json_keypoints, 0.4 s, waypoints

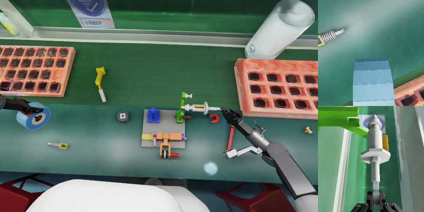R 371 -292 172, 71 70 0, 0 -1 100, 10. L 352 507 168, 22 -13 -97, 49 87 -1, 52. Camera 142 -32 841, 33 1 -94, 4 -100 0
{"right": {"points": [285.7, -376.3, 171.9, 371.0, -291.8, 157.4, 371.0, -292.1, 187.2]}, "left": {"points": [325.1, 522.8, 284.4, 369.2, 538.8, 168.2, 333.9, 475.9, 168.6]}}

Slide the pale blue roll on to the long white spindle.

{"right": {"points": [285.6, -376.3, 171.9, 370.9, -291.8, 162.3, 370.9, -291.9, 182.3]}, "left": {"points": [327.0, 523.2, 288.8, 368.7, 532.4, 173.1, 341.1, 483.3, 173.0]}}
